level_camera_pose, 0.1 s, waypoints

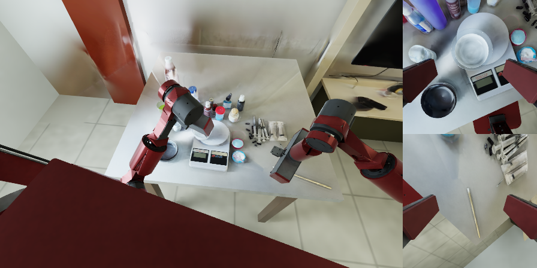R 284 604 312, 12 94 32, 57 -33 75, 92. L -17 586 444, 20 93 31, 86 -1 -51, 92. Base. Head 19 54. Camera 710, 0 81 58, 100 -1 0
R571651328512594532557467575092 L496646361520593531586499449092 B500500500 E500500

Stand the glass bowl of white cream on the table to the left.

B510498500 E499498
